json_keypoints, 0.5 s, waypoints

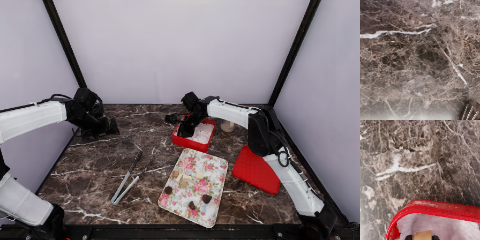R 424 10 46, 11 49 -86, 97 -25 -2, 16. L 347 322 123, 39 -19 -90, 13 -96 26, 95. Camera -171 11 658, 76 0 -65, 0 -100 0
{"right": {"points": [411.3, -48.9, 149.2, 406.8, 14.8, 45.9, 442.1, 5.8, 45.3]}, "left": {"points": [300.8, 344.9, 231.8, 354.8, 267.0, 138.3, 339.5, 377.5, 108.7]}}

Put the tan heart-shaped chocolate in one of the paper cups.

{"right": {"points": [415.3, -50.1, 148.9, 418.9, 14.1, 46.6, 446.9, 6.1, 46.7]}, "left": {"points": [300.8, 344.9, 232.0, 354.9, 267.0, 138.5, 339.6, 377.5, 108.8]}}
